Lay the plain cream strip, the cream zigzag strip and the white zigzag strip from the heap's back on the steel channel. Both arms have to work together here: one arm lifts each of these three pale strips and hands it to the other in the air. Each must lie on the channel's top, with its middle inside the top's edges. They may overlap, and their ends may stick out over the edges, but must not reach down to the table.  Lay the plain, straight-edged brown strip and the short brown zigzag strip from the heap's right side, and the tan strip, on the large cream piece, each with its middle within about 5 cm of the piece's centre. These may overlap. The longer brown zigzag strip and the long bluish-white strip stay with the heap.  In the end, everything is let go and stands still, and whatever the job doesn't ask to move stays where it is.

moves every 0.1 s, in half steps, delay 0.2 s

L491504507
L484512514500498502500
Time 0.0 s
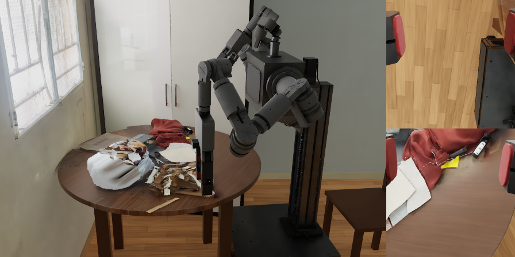C520 R530625822442581494543537582106e601586874 L507682586500600500491500600106e540618552

L482514516500498504500e505482486
L482512514e506474481
L482512514500498504500
L482514516
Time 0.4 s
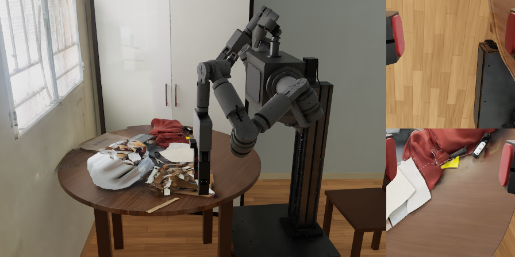C520 R530625822442581494543537582106e601586874 L504684589498600500492500600106e540617552

L482514516500498502500
L482514516498498504500e496492502
L480514516e496490502
L480512516500498502500
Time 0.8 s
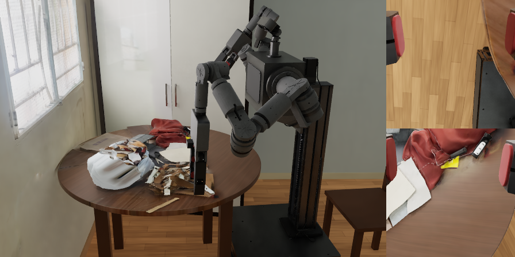C520 R530625822442581494543537582106e601586874 L500686592495600499492500600106e539616552

L485510510
L487512513500498504500
L482514514
L482514516500498502500
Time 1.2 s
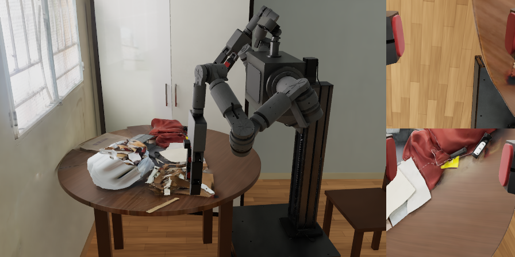C520 R530625822442581494543537582106e601586874 L496687595493600498492501600106e538615554

L482514516500498504500
L482514516
L482514516500498502500
L485512512
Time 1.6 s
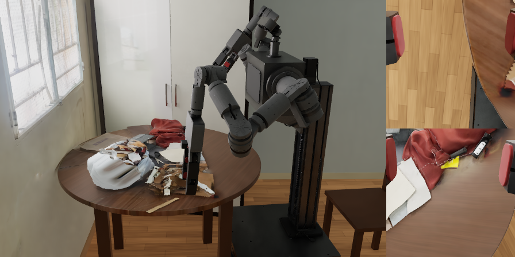C520 R530625822442581494543537582106e601586874 L491690600489599498492501600106e536617556

L485512510498498502500
L482514514498498504500
L482514516500498504500e494522519
L482514516e494524521
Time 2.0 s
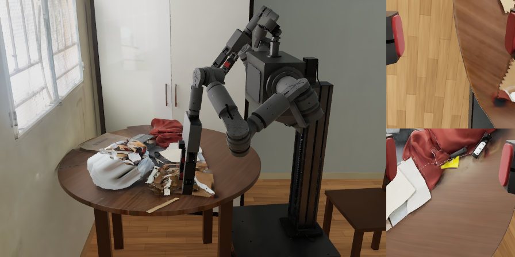C520 R530625822442581494543537582106e601586874 L488691602487599497492502600106e534618559

L482514516500500502500
L485512512500500504500
L485512512
L491510507
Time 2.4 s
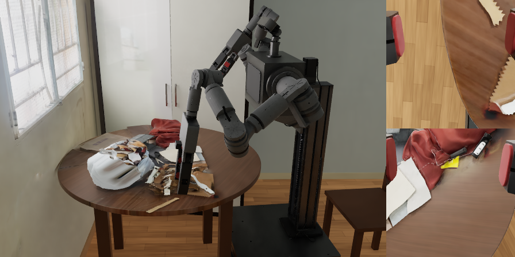C520 R530625822442581494543537582106e601586874 L483694606484599497492502600106e533621563

L493510505500498502500e498518516
L491510507e498522518
L491510509
L491510507500498502500
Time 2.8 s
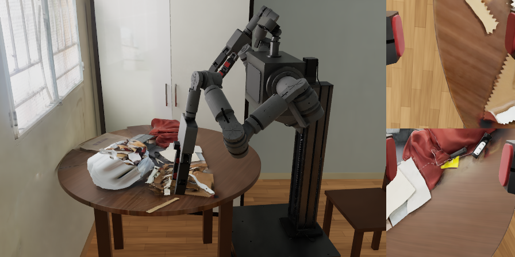C520 R530625822442581494543537582106e601586874 L481695609483598497492502600106e532623565

L491510505
L493508505
L495508506
L496508504498498502500e499514514
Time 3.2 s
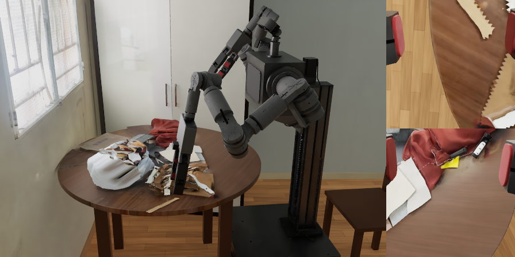C520 R530625822442581494543537582106e601586874 L479696610481598497492502600106e532624567

L496508504e499516514
L496508504
L496508502
L498508502
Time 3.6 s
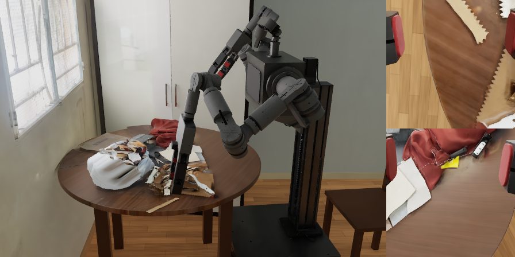C520 R530625822442581494543537582106e601586874 L478696612480598497492502600106e531626570

L498506502
L498506500
L498506500
L498506500e503514506
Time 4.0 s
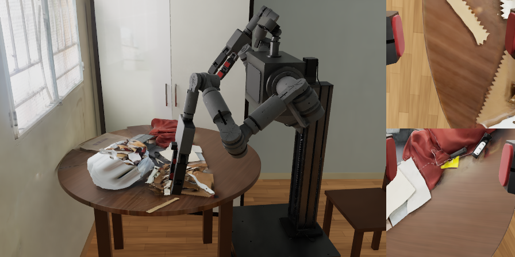C520 R530625822442581494543537582106e601586874 L477697612481598496492503600106e531626571

L498506502500498502500e503516508
L498508504
L498506500
L498506500
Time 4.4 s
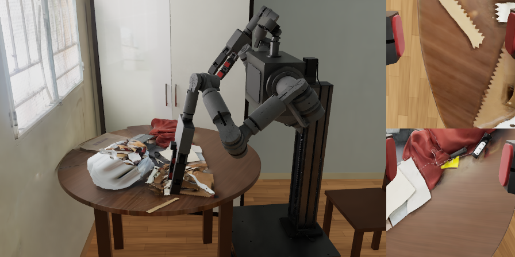C520 R530625822442581494543537582106e601586874 L476697614479598496493502600106e530627572

L500508500
L498506500
L498506500
L500506500
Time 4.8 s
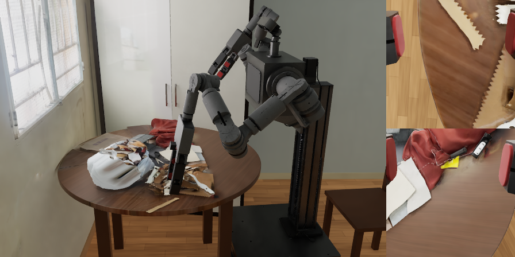C520 R530625822442581494543537582106e601586874 L476698613479598496492503600106e530628572

L500506498
L500504498
L502504498
L502504498
L500504498
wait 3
L502502500
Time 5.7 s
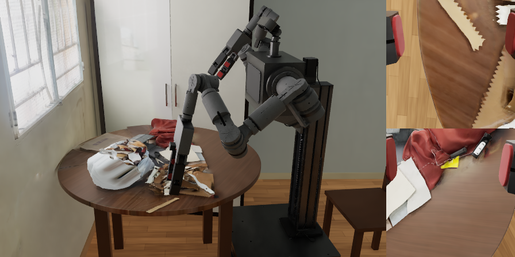C520 R530625822442581494543537582106e601586874 L475698614479598496492503600106e530628573

L502504500
L502504500
L502504500500500498500
L502504498500498496500
L502504500
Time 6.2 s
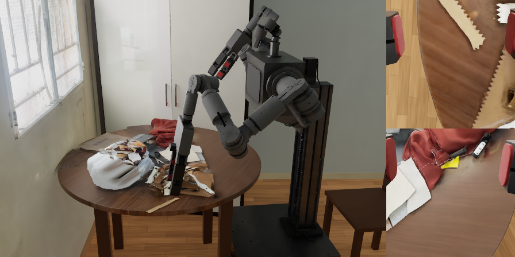C520 R530625822442581494543537582106e601586874 L476699614480598496491503600106e530628573

L502504502
L502504500502500498500
L502504500
L504504500500500498500
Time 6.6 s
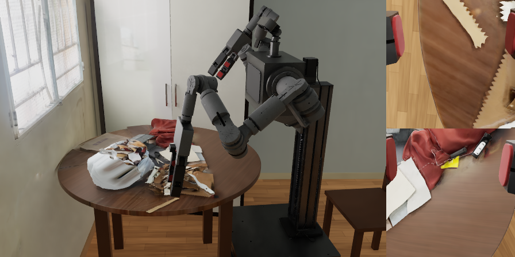C520 R530625822442581494543537582106e601586874 L476700613482598496491503600106e530628573

L502504498
L502504498500498496500
L502504500
L502504500e501508506
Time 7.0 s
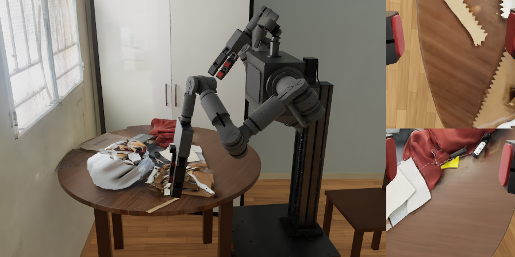C520 R530625822442581494543537582106e601586874 L477701613484599496490503599106e530628573

L502504500
L504506500500500498500
L504504500500500496500
L502504500
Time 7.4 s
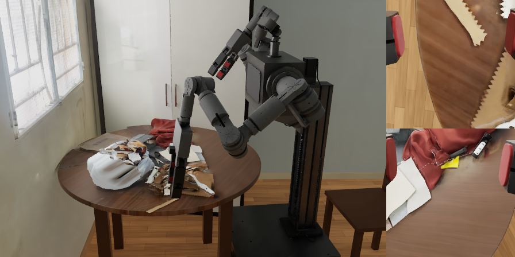C520 R530625822442581494543537582106e601586874 L477702614484599497490502599106e530629574

L502504500502498498500
L502504500
L502504500500500498500
L502504500
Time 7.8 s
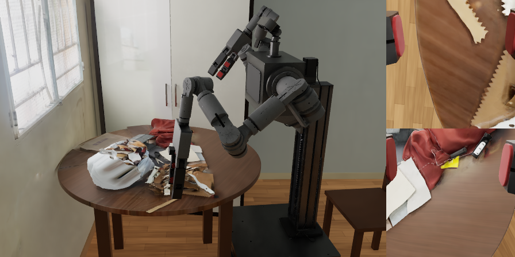C520 R530625822442581494543537582106e601586874 L477703614486599497489501599106e530629574

L502504500500500498500
L504506500500498496500
L504506500
L502504500
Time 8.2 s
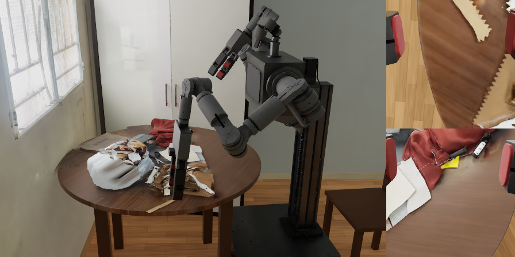C520 R530625822442581494543537582106e601586874 L478704613488599497489502599106e530629574

L502504500500500498500
L502504500
L502504500502500498500
L502504500
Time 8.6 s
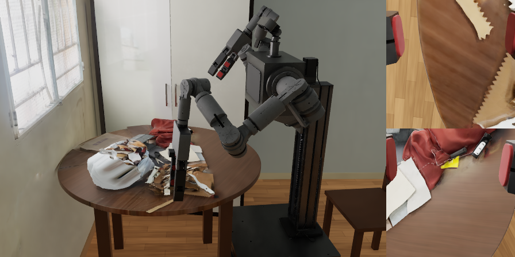C520 R530625822442581494543537582106e601586874 L479705613490599497488502599106e530629575

L502504500500498498500
L502504500
L502504500500500496500
L502504500
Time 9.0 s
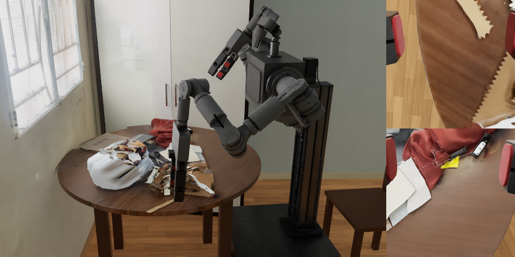C520 R530625822442581494543537582106e601586874 L479706613491600497487502599106e530629575

L502504502
L502504502500500498500
L504504500
L504504500500498498500
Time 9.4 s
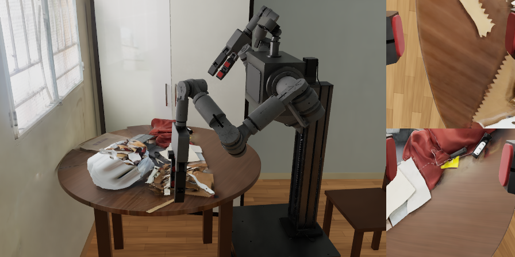C520 R530625822442581494543537582106e601586874 L480707613493600497487502599106e530629575

L502506498
L502504500502500498500
L502504500
L502504500500500496500
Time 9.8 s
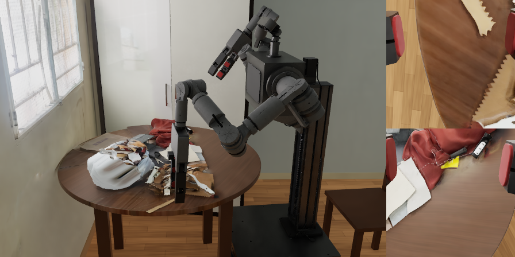C520 R530625822442581494543537582106e601586874 L480707613494600498487501599106e530629575

L502504500
L502504500
L502504500
L502504500500498498500
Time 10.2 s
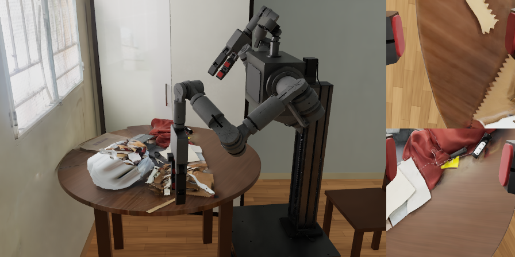C520 R530625822442581494543537582106e601586874 L480708613496600498486501599106e530629576

L502506500
L500504500
L500504500
L502506500500500498500
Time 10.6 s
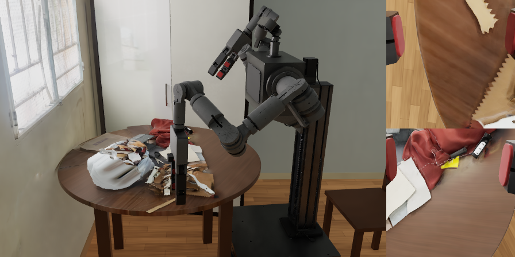C520 R530625822442581494543537582106e601586874 L481709613497600498486501599106e530629576

L502506500
L502504500
L502504500502500498500
L502504500
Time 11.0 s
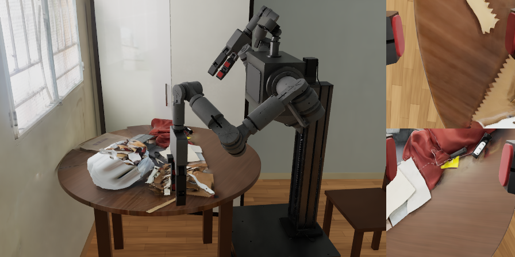C520 R530625822442581494543537582106e601586874 L481710613498600498486501599106e530629576

L502504500500498498500
L502506500
hold
L498502500
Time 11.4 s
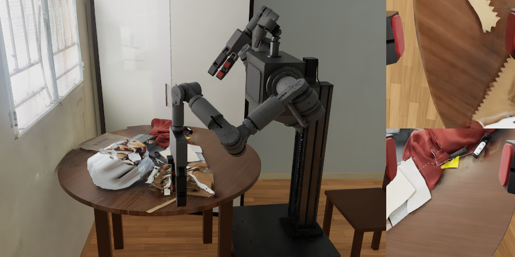C520 R530625822442581494543537582106e601586874 L481711613499600499485501599106e530629576

L500504500
L500504500
L500504500
L500504500
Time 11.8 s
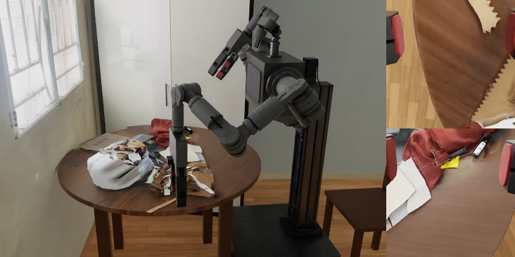C520 R530625822442581494543537582106e601586874 L481712613500600499485501599106e530630576

L500506500
L500506500
L502504500
L500504500
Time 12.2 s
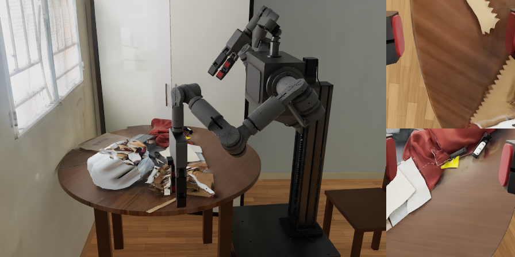C520 R530625822442581494543537582106e601586874 L481712613499600500485500599106e530630576

L500506500
L500504500
L500504500
L500504500
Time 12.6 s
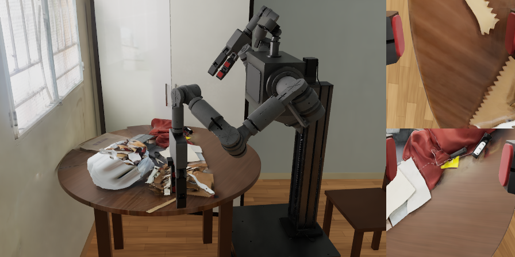C520 R530625822442581494543537582106e601586874 L481713614499600500485500599106e530631576

L500506500
L500506500
L500504500
L500504500
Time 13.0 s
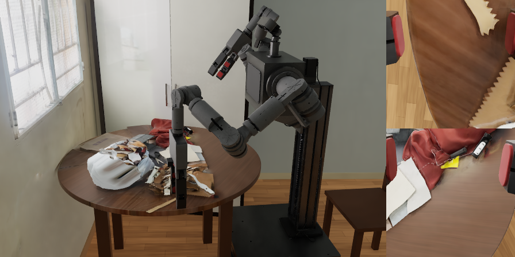C520 R530625822442581494543537582106e601586874 L481714614499600500485500599106e530631576

L500504500
L500504500
L500506500
L500506500
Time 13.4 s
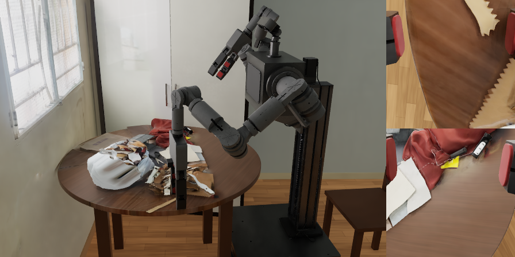C520 R530625822442581494543537582106e601586874 L481715614499600500485500599106e531632576

hold
L500502500
L502504500
L502506500
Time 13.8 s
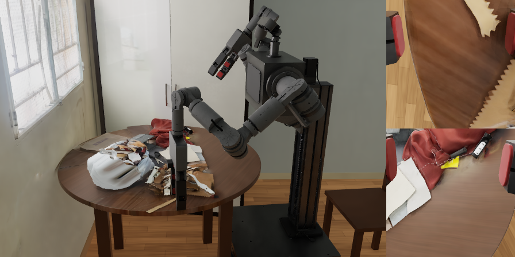C520 R530625822442581494543537582106e601586874 L481716614499600500485500599106e531632576

L500504498
L500504500
L500506500
L500506500
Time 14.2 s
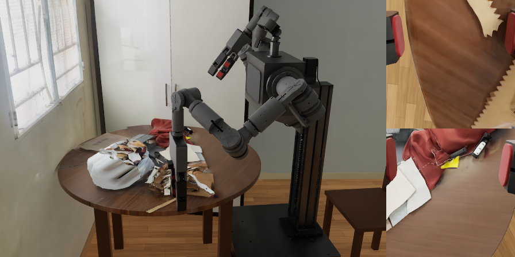C520 R530625822442581494543537582106e601586874 L481717614499600500484500599106e531632576

L500500500
L500500500
L502500500
L500496500
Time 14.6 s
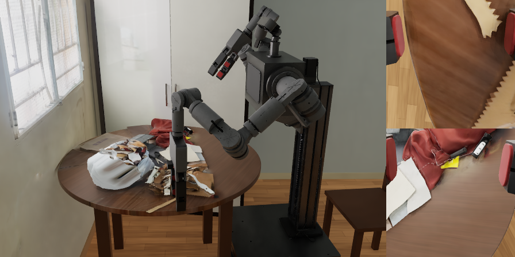C520 R530625822442581494543537582106e601586874 L481717614499600500486500599106e531633576

hold
L505500488
L508500477
L506500481
L508500481
L510500477
L508502481
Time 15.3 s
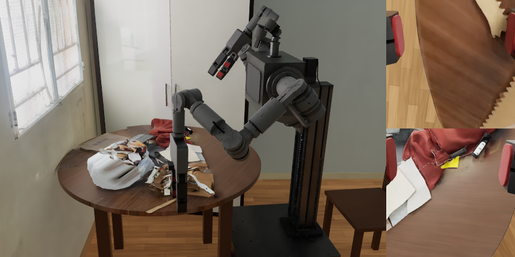C520 R530625822442581494543537582106e601586874 L482717611499600500485500599106e532633573

L506502481
L509500475
L508500481
L505502490
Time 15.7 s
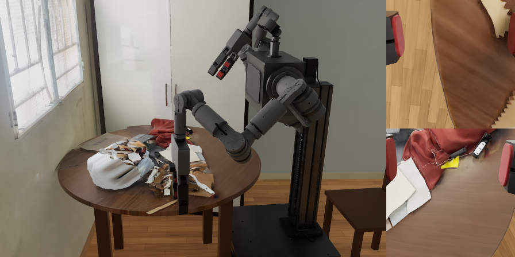C520 R530625822442581494543537582106e601586874 L483717607498600500485499599106e534634570

hold
L492482497
L485466494
L483476488
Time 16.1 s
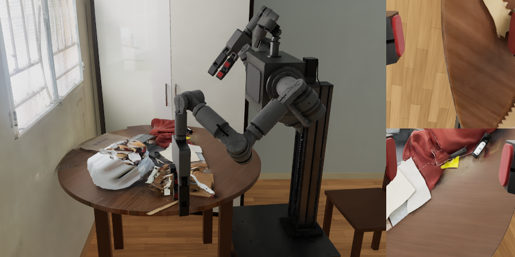C520 R530625822442581494543537582106e601586874 L484716604499600500485499599106e535633568

L484494482
L484500478
L484498478
L482498478
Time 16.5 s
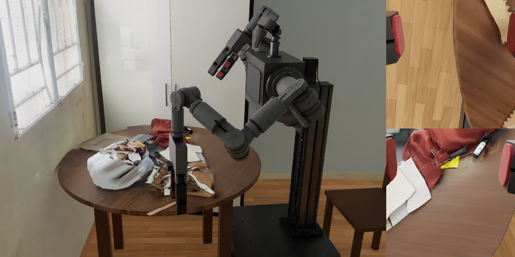C520 R530625822442581494543537582106e601586874 L481713601500600499485501599106e533630568

L482500476
L490500485
L491500487
L486500482
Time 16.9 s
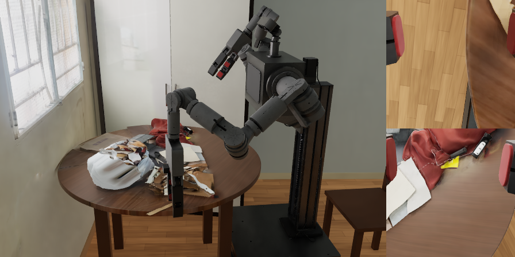C520 R530625822442581494543537582106e601586874 L478713596500600499485501599106e533628567

L482498478
L482498478
L484500476
L484500478
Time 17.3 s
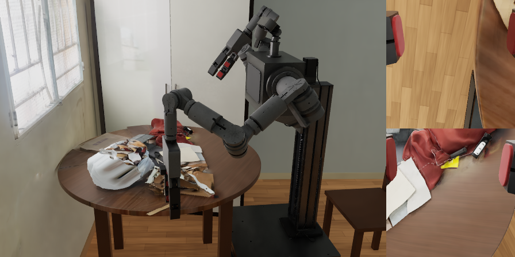C520 R530625822442581494543537582106e601586874 L475713592500600499485501599106e533626566

L489500487
L489500487
L486500480
L482498478
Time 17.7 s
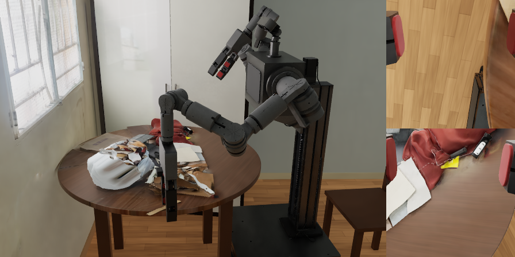C520 R530625822442581494543537582106e601586874 L472713588500600499485501599106e532624566

L482498478
L482498478
L484500478
L489500489e495500512
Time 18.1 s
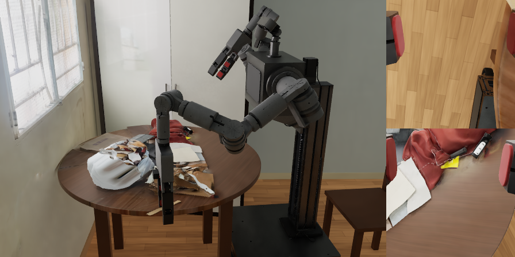C520 R530625822442581494543537582106e601586874 L469713583500600499485501599106e531621566

L489502489e495500514
L486504482
L482502478
L480502478
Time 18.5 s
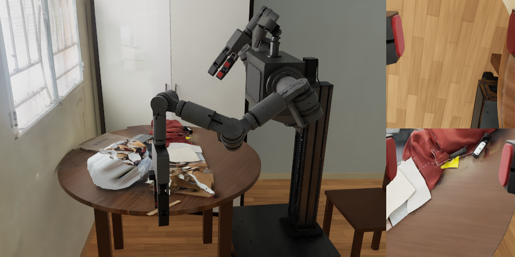C520 R530625822442581494543537582106e601586874 L466713579500600499485501599106e530619568

L480504480
L489502489
L488508495
L485516492
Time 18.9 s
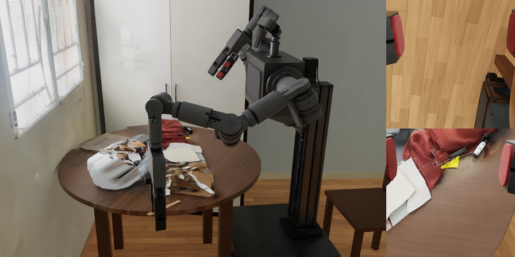C520 R530625822442581494543537582106e601586874 L463713574500600499484501599106e529616569

L485516492
L490510499
L494508503e494504517
L492506515e494506521
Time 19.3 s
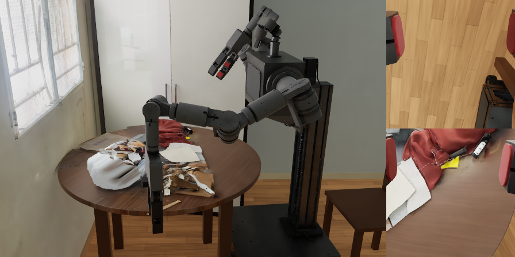C520 R530625822442581494543537582106e601586874 L460716574500600500484500599106e527614572

L493502523
L496500518
L496502520
L493502525
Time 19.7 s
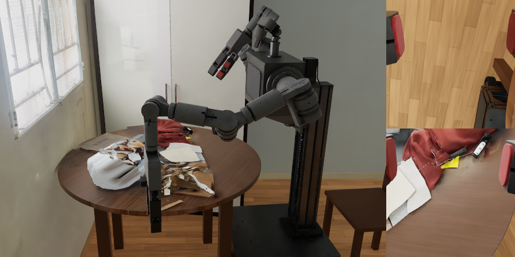C520 R530625822442581494543537582106e601586874 L458717577499600500485500599106e526615575

L494500519
L494500519
L493500525
L495500524
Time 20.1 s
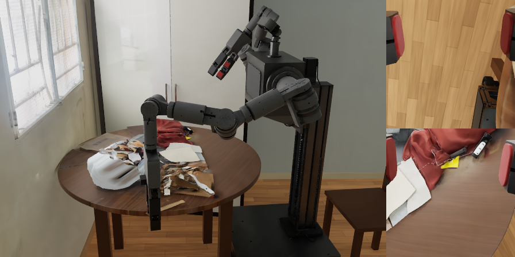C520 R530625822442581494543537582106e601586874 L458717580500600499485501599106e525614578

L493500523
L493500527
L493500523
L497502512500500500505
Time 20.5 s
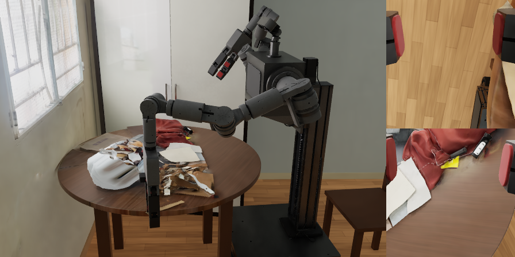C520 R530625822442581494543537582106e601586874 L456716584500600498485502599102e524613581

L497500506500500500506
L502488500502500500505
L508476497502500500505
L508460515e500502504
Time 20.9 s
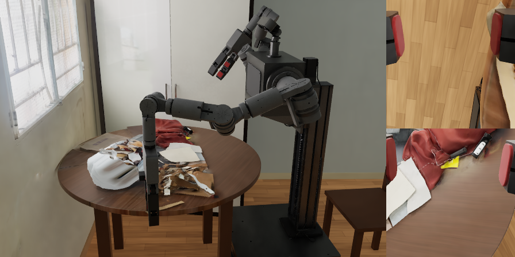C520 R530625822442581494543537582106e601586874 L456716587499600499486501599106e523612583

L507448531e494492519
L504446539
L502446540
L502444538
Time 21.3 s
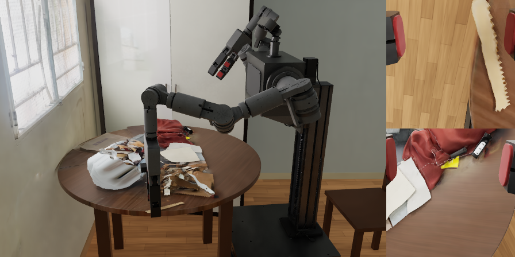C520 R530625822442581494543537582106e601586874 L457706592499600499485500599106e523610584

L502444540
L501468524
L501492506
hold
